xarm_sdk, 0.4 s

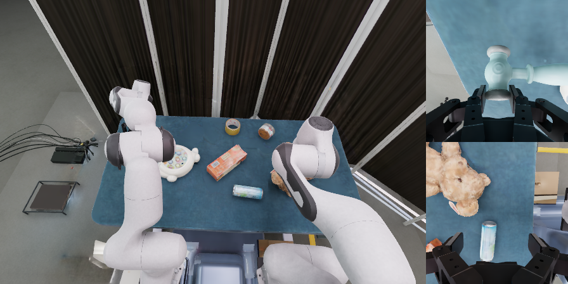R 331 -250 304, 0 -2 -100, -100 -1 0, 85. L 570 514 112, -48 24 -84, -8 -97 -23, 31. Camera -121 48 1141, 57 2 -82, 7 -100 2
right.set_servo_cartesian([330.5, -250.4, 304.2, -179.9, -1.0, -89.6])
right.set_gripper_position(850)
left.set_servo_cartesian([570.4, 513.6, 111.6, -164.4, 29.2, 3.0])
left.set_gripper_position(310)

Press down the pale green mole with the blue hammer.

left.set_servo_cartesian([573.4, 539.2, 104.2, -156.9, 42.5, -8.4])
left.set_gripper_position(1)
